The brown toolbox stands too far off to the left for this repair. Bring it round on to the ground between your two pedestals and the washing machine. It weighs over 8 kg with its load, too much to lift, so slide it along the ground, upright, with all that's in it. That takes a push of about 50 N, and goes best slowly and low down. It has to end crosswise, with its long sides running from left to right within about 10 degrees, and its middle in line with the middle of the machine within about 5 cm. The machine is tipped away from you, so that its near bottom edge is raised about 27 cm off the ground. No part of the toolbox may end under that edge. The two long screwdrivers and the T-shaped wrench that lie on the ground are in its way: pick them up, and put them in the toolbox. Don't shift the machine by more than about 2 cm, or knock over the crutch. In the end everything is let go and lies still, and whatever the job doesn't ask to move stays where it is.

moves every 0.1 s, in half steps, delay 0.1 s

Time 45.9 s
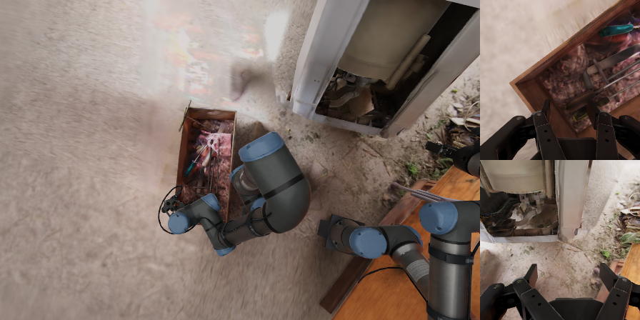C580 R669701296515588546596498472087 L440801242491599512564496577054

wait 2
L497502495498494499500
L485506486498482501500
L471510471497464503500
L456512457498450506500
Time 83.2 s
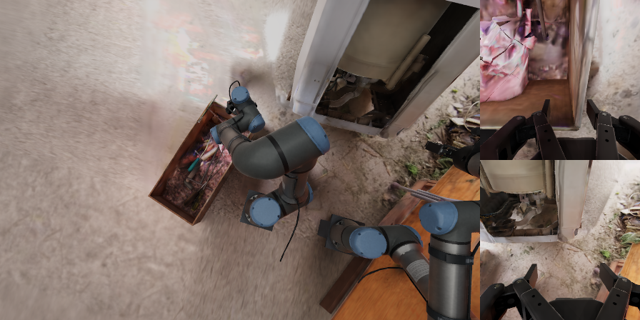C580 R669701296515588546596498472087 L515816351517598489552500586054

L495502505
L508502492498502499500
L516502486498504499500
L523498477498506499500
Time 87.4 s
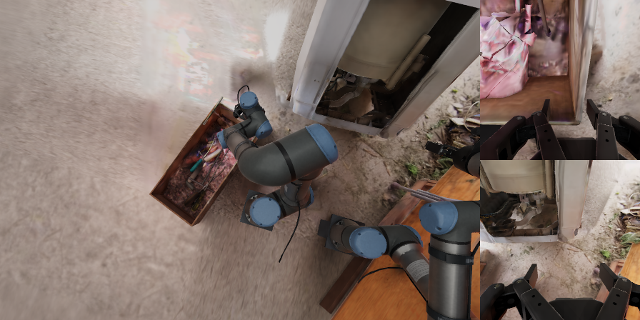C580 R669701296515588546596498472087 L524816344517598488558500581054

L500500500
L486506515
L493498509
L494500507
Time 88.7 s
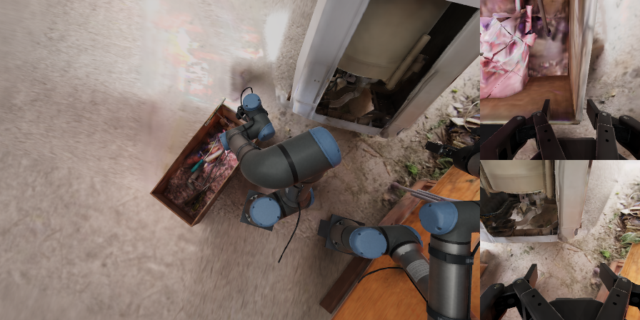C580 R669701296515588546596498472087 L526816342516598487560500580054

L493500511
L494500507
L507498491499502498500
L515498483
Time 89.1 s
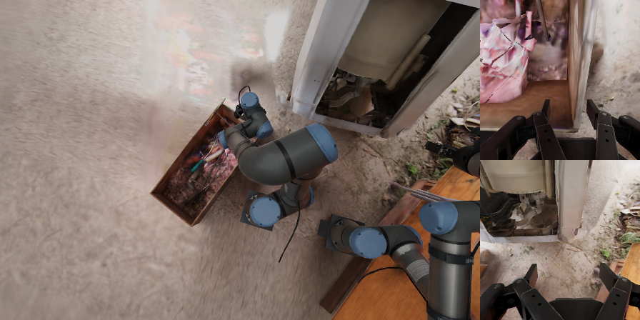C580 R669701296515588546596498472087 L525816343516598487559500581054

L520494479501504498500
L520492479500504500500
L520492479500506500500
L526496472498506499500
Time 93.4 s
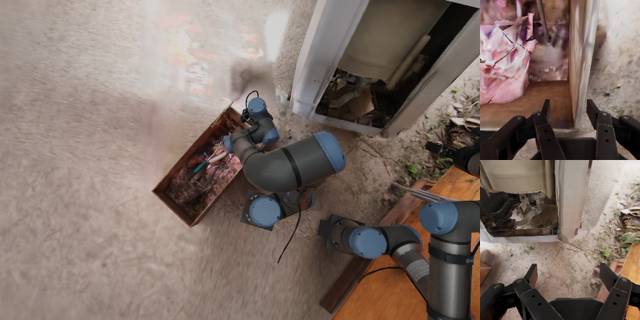C580 R669701296515588546596498472087 L531816336515598486565500576054

L507500496
L516502488
L522500481499502498500
L522494479501504498500
L521490477501506498500
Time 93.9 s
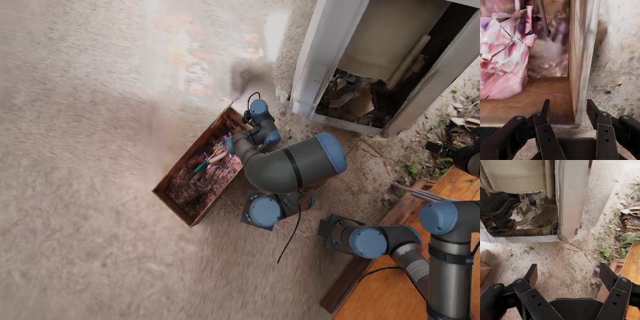C580 R669701296515588546596498472087 L534816334516598486565500576054

L522492473500506500500
L500500500500500500500
L500500500
L481512524
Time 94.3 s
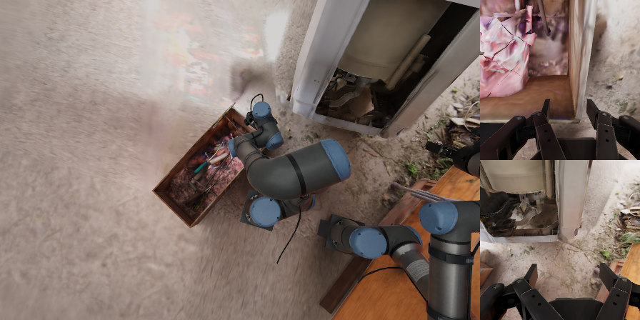C580 R669701296515588546596498472087 L535815333515598487566500575054

L494506507
L496502507
L507500491498502499500
L515500483
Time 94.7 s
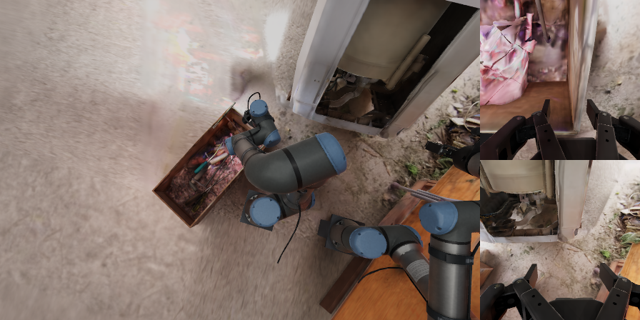C580 R669701296515588546596498472087 L533816335516598487566500575054

L521496477498504499500
L521492477
L519490476500506500500
L500500500500500500500
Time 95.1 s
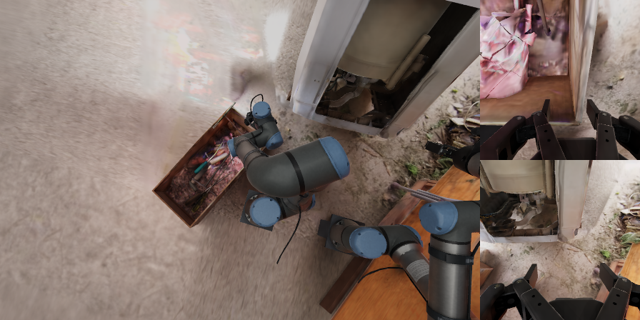C580 R669701296515588546596498472087 L535816332515598486567500574054

L500500500
hold
L497502503
hold
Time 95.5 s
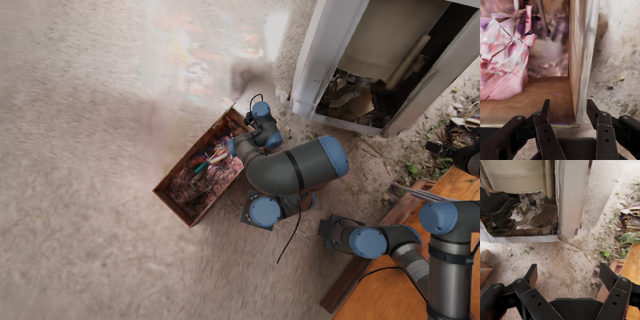C580 R669701296515588546596498472087 L535816332515598486567500574054

hold
L508496494
L514490485500502500500
L519490476500504500500
L520492472501506498500
L500500500500500500500
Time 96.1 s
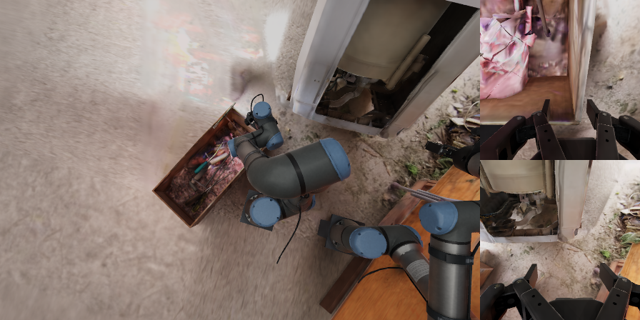C580 R669701296515588546596498472087 L536816332515598486567500574054

L500500500
L483512524
L489506518
L495502505
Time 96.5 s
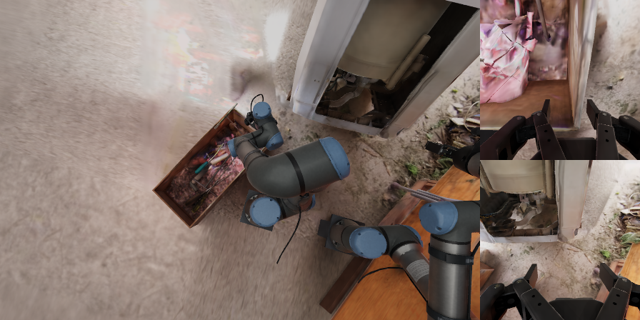C580 R669701296515588546596498472087 L535816332515598487567500574054

L505502489498500499500
L511504482499502498500
L520500474
L520494474500506500500
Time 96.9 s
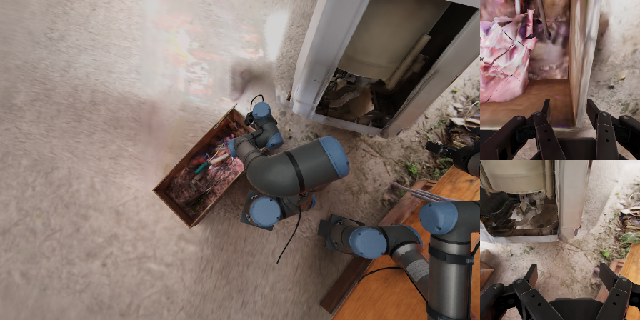C580 R669701296515588546596498472087 L536817331515598486568500574054

L520490474
L521492470498506499500
L500500500500500500500
L500500500
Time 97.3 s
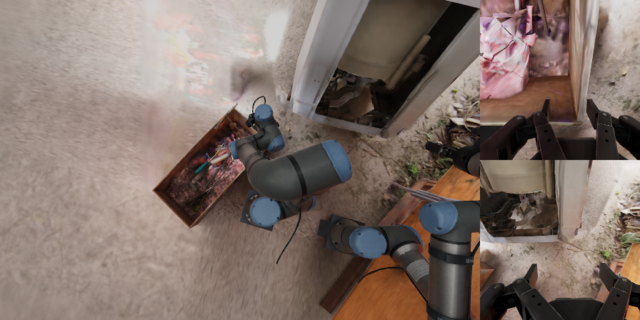C580 R669701296515588546596498472087 L537816329515598486569500572054

L491506512
L496502505
L496502505
hold
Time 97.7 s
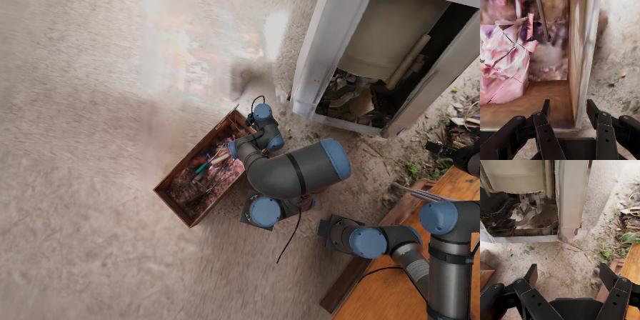C580 R669701296515588546596498472087 L537816330515598486569500573054

hold
L508500494498502499500
L516500486
L520496479498504499500
L518494474500504500500
L515492475500506500500
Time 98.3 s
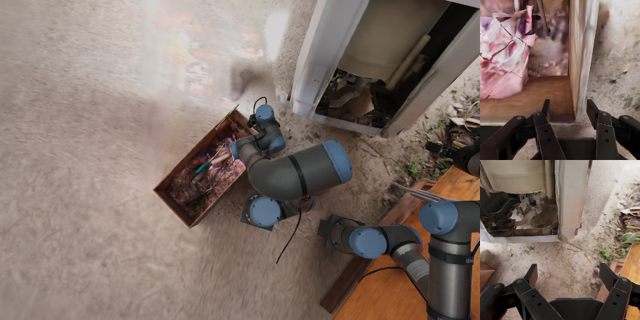C580 R669701296515588546596498472087 L539816328515598485570500572054

L500500500500500500500
L500500500
L488512522
L488506520
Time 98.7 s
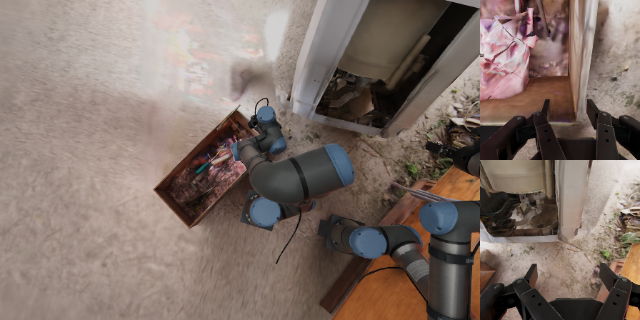C580 R669701296515588546596498472087 L539816328514598486571500571054

L496502507
L505498491
L514498481499500498500
L518494474499502498500
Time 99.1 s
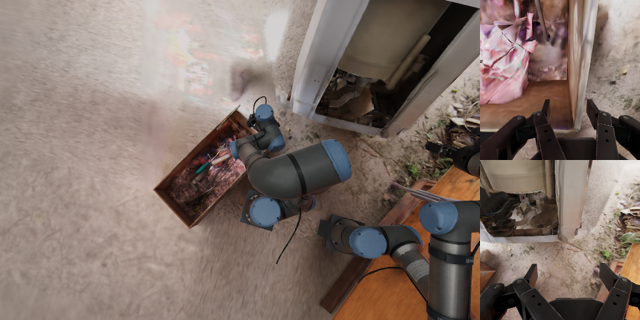C580 R669701296515588546596498472087 L538816329515598486570500571054

L518494474498504499500
L516492473500506500500
L521496468498506499500
L500500500500500500500
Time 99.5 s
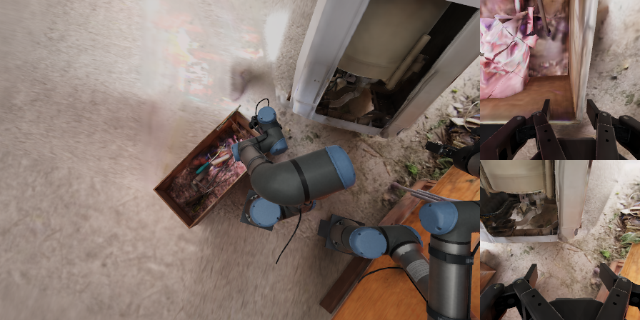C580 R669701296515588546596498472087 L540815326514598485571500570054

L500500500
L486504521
L491502518
L496502507
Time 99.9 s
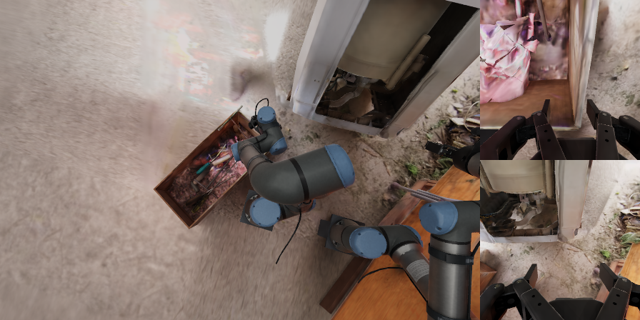C580 R669701296515588546596498472087 L539816327514598486571500570054

L507504489498500499500
L513506483
L518502474499502498500
L517496476499504498500
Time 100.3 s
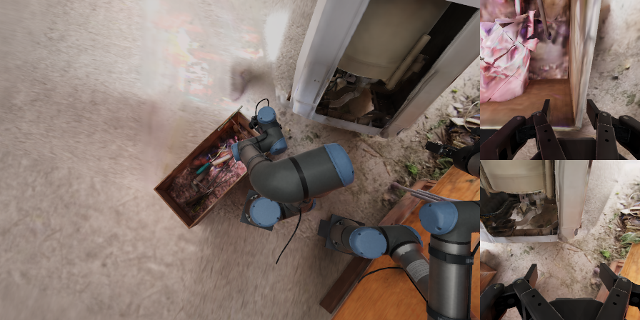C580 R669701296515588546596498472087 L540816325514598485571500570054

L516492473500506500500
L519492470498506499500
L500500500500500500500
L500500500
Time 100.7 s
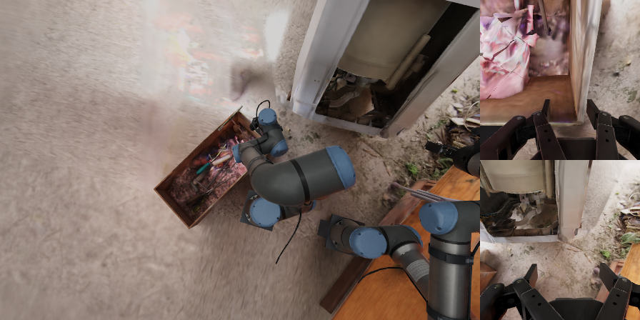C580 R669701296515588546596498472087 L542816323515598485573500569054

L489510518
L491506516
L496502507
hold
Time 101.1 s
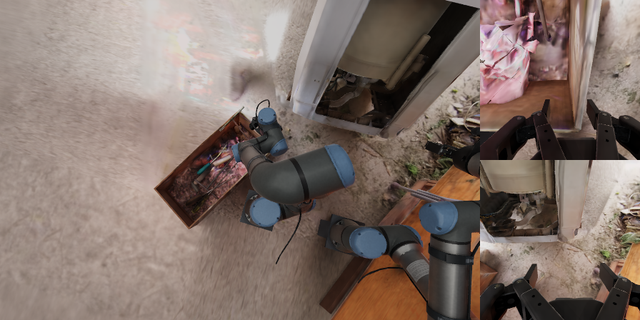C580 R669701296515588546596498472087 L541816325515598485572500569054

L506500493
L515500483500502500500
L519496476500504500500
L518494474500506500500
L514492473
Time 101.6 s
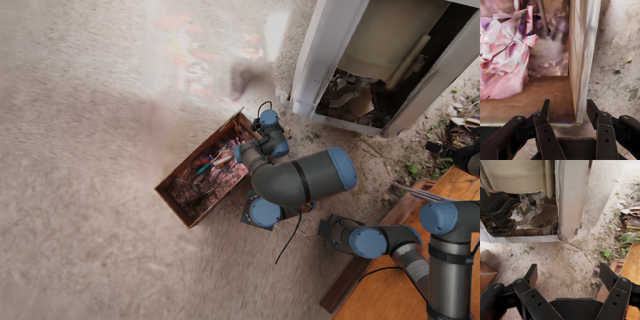C580 R669701296515588546596498472087 L543816322514598485573500568054

L517496467498506499500
L500500500500500500500
L500500500
L491504516
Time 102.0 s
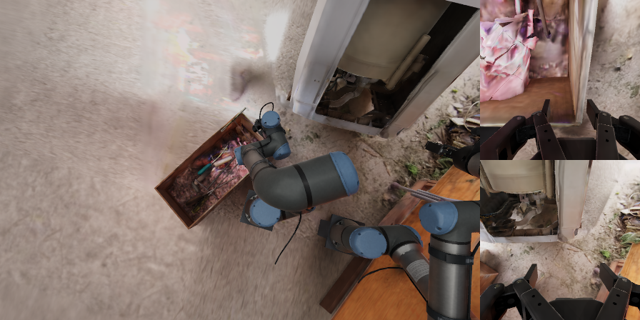C580 R669701296515588546596498472087 L543816322514598485574500567054

L495500509
L496502507
L505502491498500499500
L511502482496500499500
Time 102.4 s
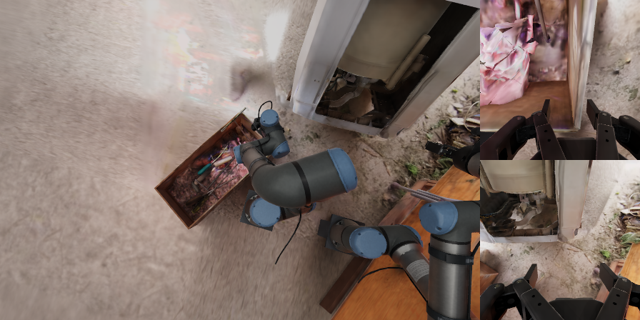C580 R669701296515588546596498472087 L542816323514598486574500567054

L516498473
L516492473498504499500
L516492471
L519494468498508499500
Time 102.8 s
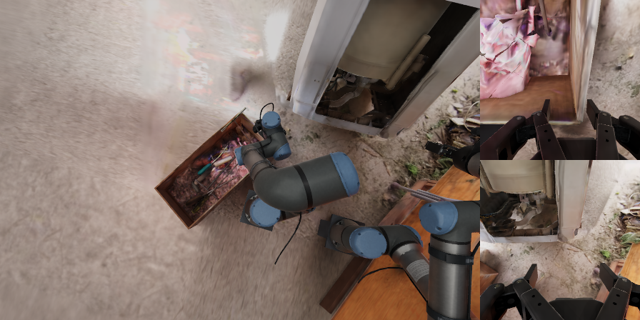C580 R669701296515588546596498472087 L544815320513598485574500567054

L500500500500500500500
L500500500
L488506522
L491504516
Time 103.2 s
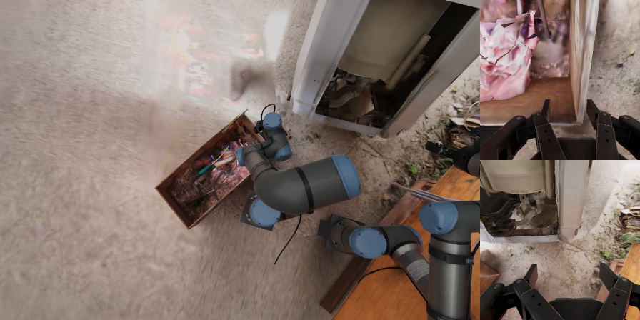C580 R669701296515588546596498472087 L545815319513598485576500565054

L496502507
L507500491498500499500
L513502483
L518498474499502498500
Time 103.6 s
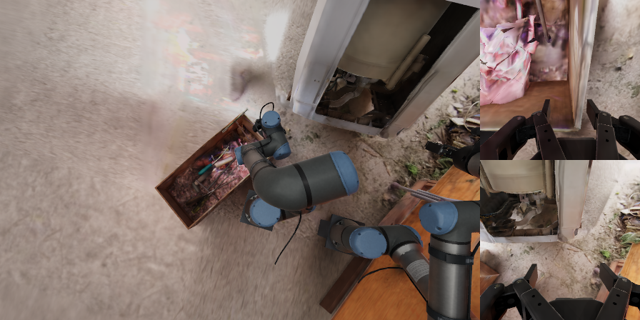C580 R669701296515588546596498472087 L544816321513598485575500566054

L516494473501504498500
L514492473501506498500
L517494469498506499500
L500500500500500500500
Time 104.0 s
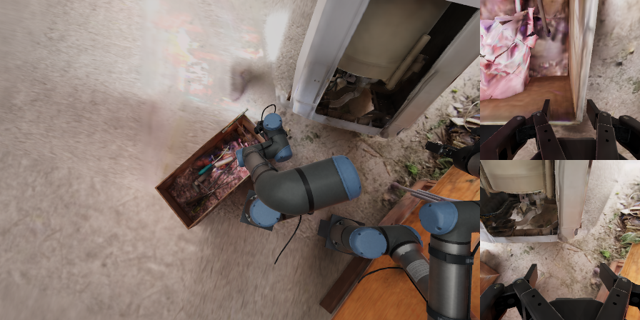C580 R669701296515588546596498472087 L545815318514598485576500565054

L500500500
L487510523
L494504515
L496502507
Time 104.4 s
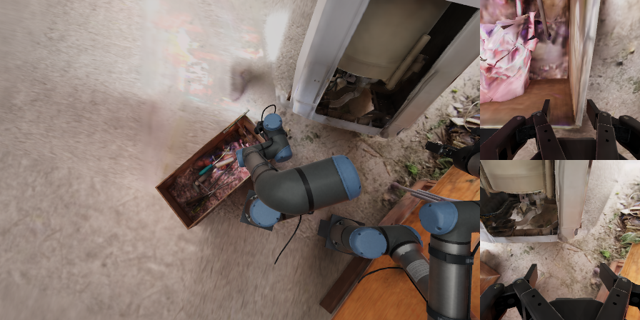C580 R669701296515588546596498472087 L545816319514598485576500565054

hold
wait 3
L507500491
L513500483498502499500
L515496475
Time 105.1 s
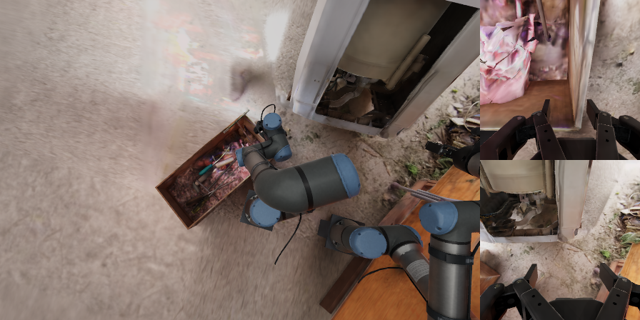C580 R669701296515588546596498472087 L545816318514598485576500565054

L516494473498504499500
L514492473500506500500
L517494467498508499500
L500500500500500500500
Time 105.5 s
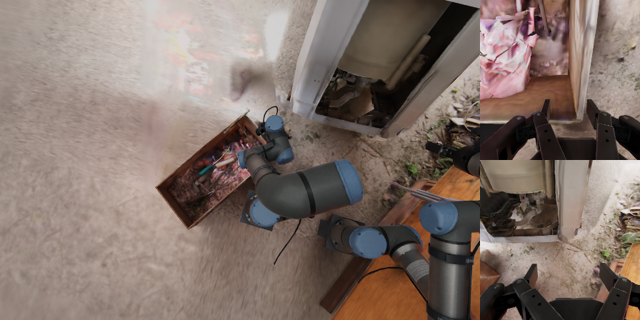C580 R669701296515588546596498472087 L547815316513598484577500564054

L500500500
L486510527
L493504517
L498502508
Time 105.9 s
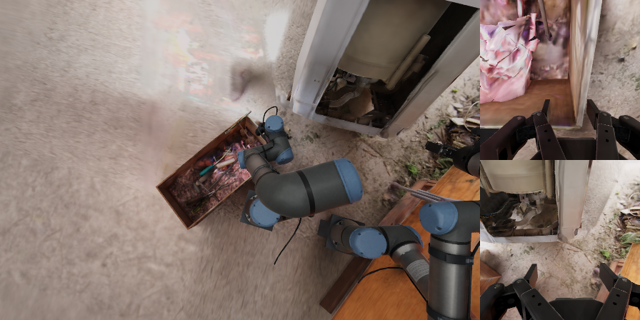C580 R669701296515588546596498472087 L547815316513598484577500564054

hold
L506500493
L512502485498502499500
L517498476
L516494473498504499500
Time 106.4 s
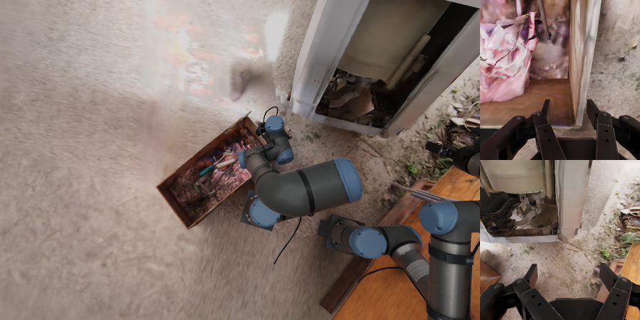C580 R669701296515588546596498472087 L547816315513598484577500564054

L514490471500506500500
L515494469498508499500
L500500500500500500500
L500500500500500500500
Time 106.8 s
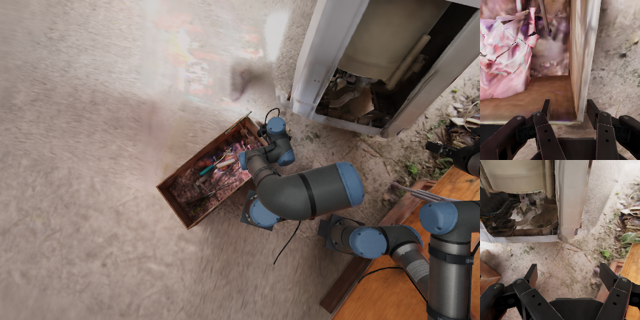C580 R669701296515588546596498472087 L549815313513598484578500562054

L490508522
L494504515
L498502508
L507498491
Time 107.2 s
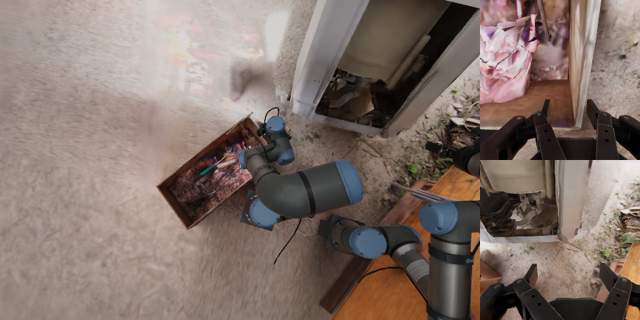C580 R669701296515588546596498472087 L548816315513598484578500563054

L513498483500502500500
L515494475500504500500
L514494473500506500500
L512492472500506500500
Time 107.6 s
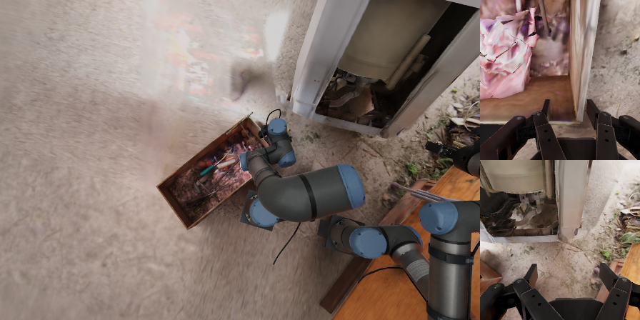C580 R669701296515588546596498472087 L549815312512598484579500562054

L500500500500500500500
L500500500
L494504513
L494504515
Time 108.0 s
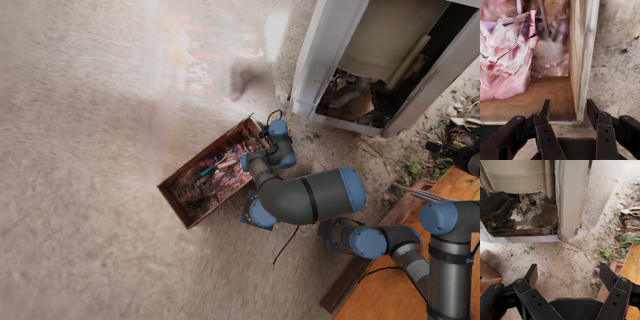C580 R669701296515588546596498472087 L550815311512598484579500561054

L498500508
L499500502
L506498493498500499500
L511496482
L513492475499502498500
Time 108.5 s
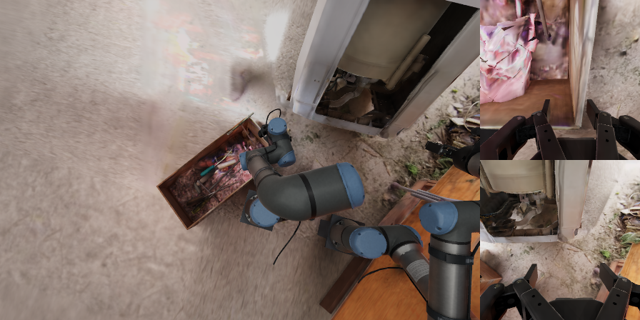C580 R669701296515588546596498472087 L549815312512598484579500561054

L512492472499504498500
L512494472499506498500
L516498465498506499500
L500500500500500500500
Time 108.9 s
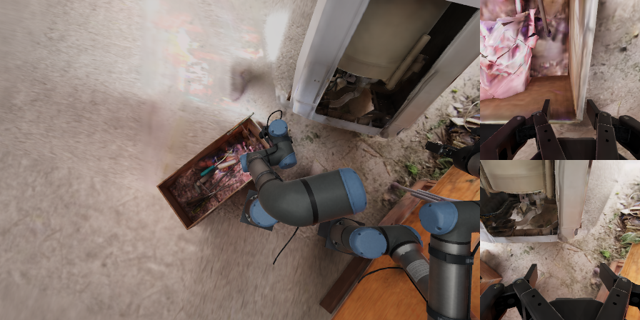C580 R669701296515588546596498472087 L550815311513598484580500560054

L500500500
L495502511
L499500504
L498500508
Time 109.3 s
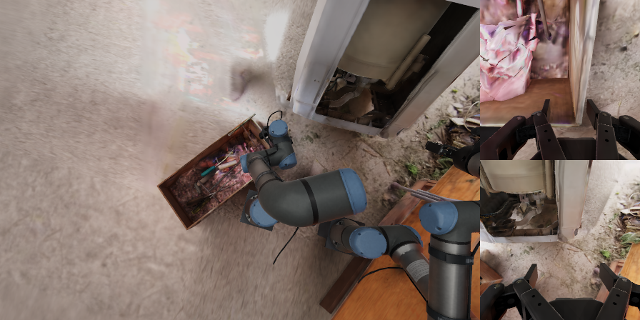C580 R669701296515588546596498472087 L550815311513598484580500560054

L507500491
L513500483498502499500
L516496473
L514494473500506500500
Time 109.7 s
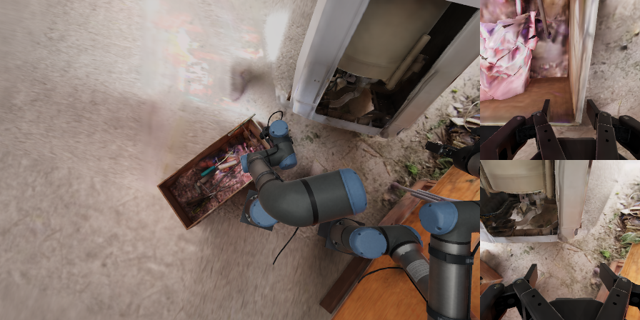C580 R669701296515588546596498472087 L551815310513598483580500560054

L512492472
L514496464498508499500
L500500500500500500500
L500500500
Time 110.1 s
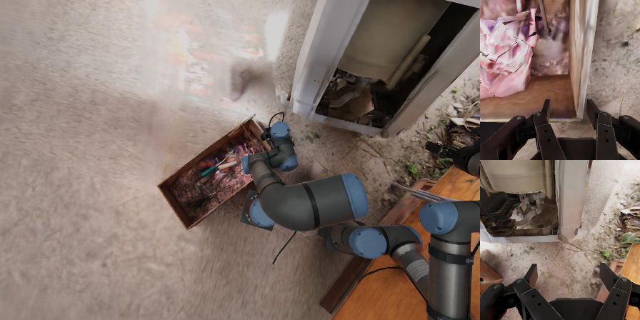C580 R669701296515588546596498472087 L552814307512598484581500558054

L488508528
L492506523
L498502508
hold
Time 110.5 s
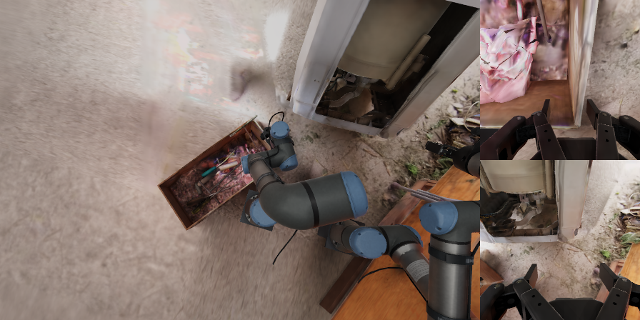C580 R669701296515588546596498472087 L551815309512598484581500559054

L505502491498502499500
L509504482496502499500
L511500474496504499500
L512494472498504499500
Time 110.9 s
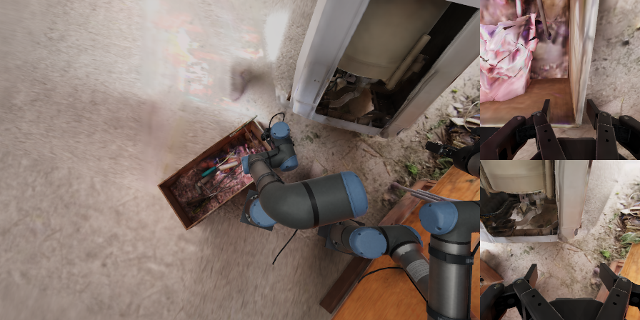C580 R669701296515588546596498472087 L552815307512598483581500558054

L512492472500506500500
L512492470500506500500
L514498462498506499500
L500500500500500500500
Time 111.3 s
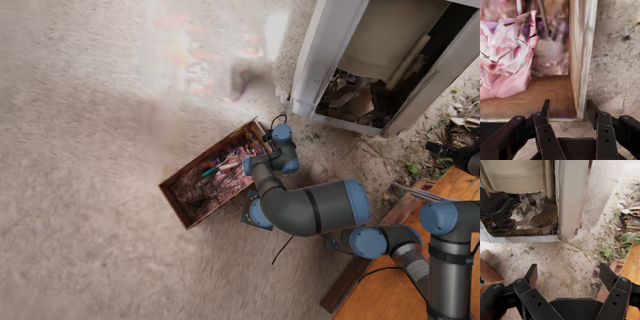C580 R669701296515588546596498472087 L553814305512598483582500557054

L500500500
L489504526
L496500515
L498500508
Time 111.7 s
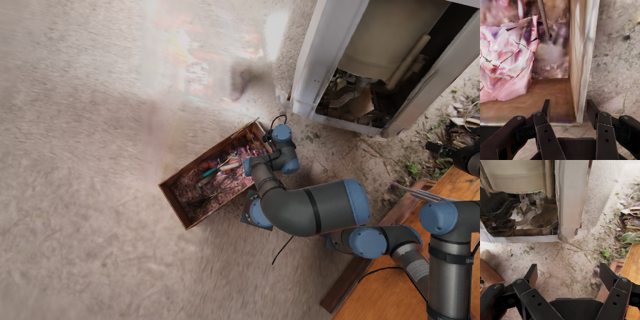C580 R669701296515588546596498472087 L552814306512598483583500556054

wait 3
L506504493
L512508487498500499500
L515504477498502499500
L512498472498504499500
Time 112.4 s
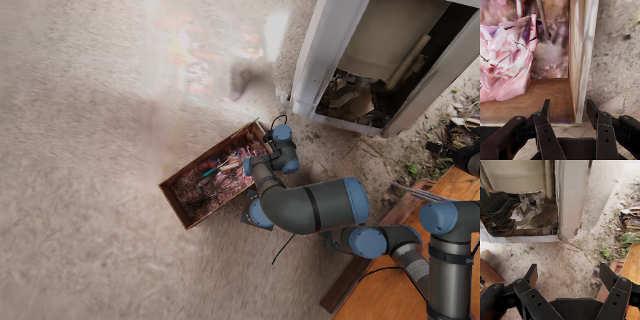C580 R669701296515588546596498472087 L553815305512598483583500556054

L511492468500506500500
L511492468500506500500
L500500500500500500500
L500500500
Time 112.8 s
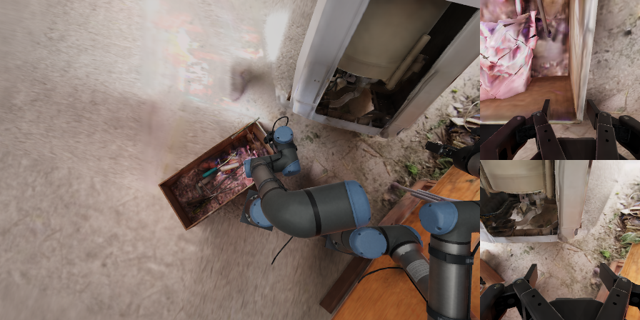C580 R669701296515588546596498472087 L554814302511598483584500554054

L490512528
L494506513
L496502507
hold
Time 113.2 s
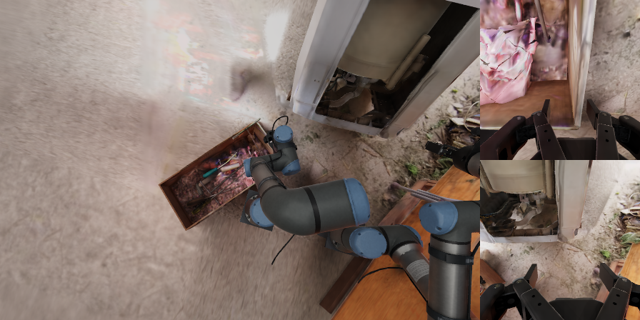C580 R669701296515588546596498472087 L554815304511598483584500555054

L503502488498500499500
L508502479
L512500472498502499500
L512494470498504499500
L512492470498506499500
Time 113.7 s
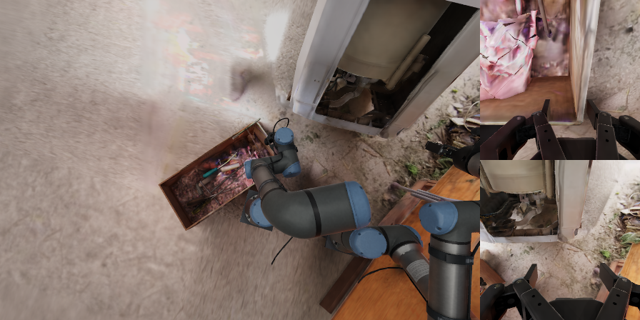C580 R669701296515588546596498472087 L555815301511598483584500554054

L512494464498506499500
L500500500500500500500
L500500500
L501502496
